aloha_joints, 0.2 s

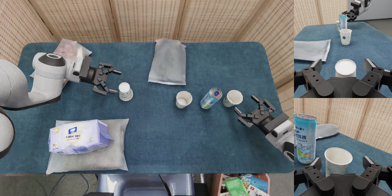R joints -26 30 -16 -135 105 102 139, 507 -439 95, 82 50 -27, 56 -80 23, 85. L joints 25 41 -16 -106 -57 104 100, 573 135 124, -9 -94 -33, -99 11 -3, 85. Camera 230 3 851, 35 0 -94, 3 -100 1
[0.441, 0.712, -0.286, -1.847, -1.003, 1.815, 1.739, 1.00, -0.461, 0.524, -0.286, -2.352, 1.828, 1.785, 2.435, 1.00]

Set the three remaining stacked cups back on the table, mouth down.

[0.444, 0.681, -0.284, -1.860, -0.992, 1.776, 1.697, 1.00, -0.452, 0.413, -0.293, -2.419, 1.801, 1.832, 2.383, 1.00]
